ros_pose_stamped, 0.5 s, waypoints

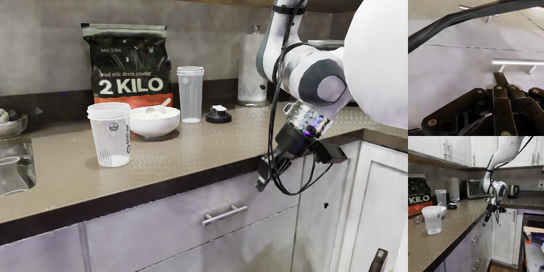R 414 -148 -60, 30 39 -87, -30 91 30, 0. Camera -47 286 268, 82 -49 -31, -51 -86 0
pose: {position: {x: 0.4144, y: -0.1480, z: -0.0603}, orientation: {x: -0.122, y: 0.960, z: 0.179, w: 0.178}}
gripper: {position: 0.0000}

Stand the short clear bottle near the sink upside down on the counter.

pose: {position: {x: 0.3630, y: -0.0950, z: -0.0219}, orientation: {x: -0.271, y: 0.958, z: 0.092, w: 0.028}}
